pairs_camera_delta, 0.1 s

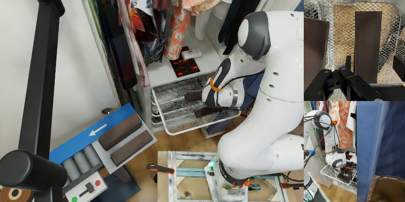R 359 28 1160, 2 48 88, 33 83 -46, 68. Camera 968, 0 -45 -89

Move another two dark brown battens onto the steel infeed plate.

position x=-1 y=+3 z=+14 rotation rx=+1.5 ry=-1.4 rz=+0.1 grip=-1
